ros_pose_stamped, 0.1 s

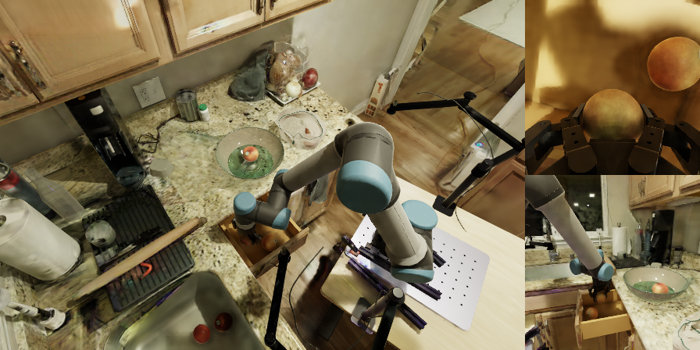R 480 313 -92, 1 -1 -100, -100 0 -1, 58. Camera 131 668 1017, 36 -47 -81, -80 -60 0
pose: {position: {x: 0.4801, y: 0.3126, z: -0.0919}, orientation: {x: -0.708, y: 0.706, z: -0.007, w: 0.003}}
gripper: {position: 0.0579}

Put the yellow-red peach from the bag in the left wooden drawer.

pose: {position: {x: 0.4787, y: 0.3116, z: -0.1232}, orientation: {x: -0.708, y: 0.706, z: -0.005, w: 0.001}}
gripper: {position: 0.0577}
